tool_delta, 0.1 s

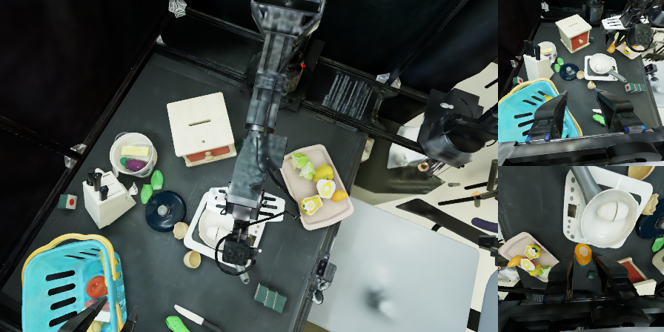R -4 595 67, 1 100 2, -98 0 18, 32. L -230 487 -124, 22 62 75, 96 0 -28, 52. Camera 700, 0 96 27, 100 0 0

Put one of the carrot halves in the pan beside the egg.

R531554488501502522484 L500500500500500500501
